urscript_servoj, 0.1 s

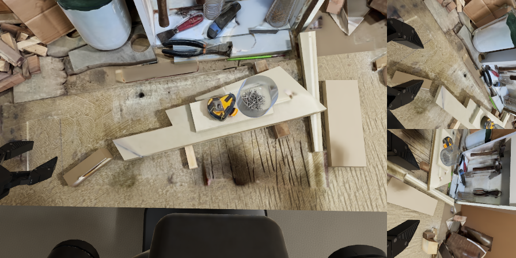R joints 25 -21 -76 -154 0 74 96, 269 -447 248, 76 31 -57, 39 -92 2, 108. L joints 49 36 75 -150 20 68 -72, 258 426 171, 53 -27 -80, -51 -86 -5, 74. Camera 152 7 854, 25 4 -97, 2 -100 -4
servoj([0.4284, -0.3672, -1.3274, -2.6923, 0.0080, 1.2858, 1.6734]) # right
rq_move(0) # right
servoj([0.8482, 0.6251, 1.3079, -2.6177, 0.3478, 1.1849, -1.2499]) # left
rq_move(80) # left

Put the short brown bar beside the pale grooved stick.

servoj([0.8880, 0.6845, 1.2799, -2.6329, 0.3281, 1.2171, -1.2369]) # left
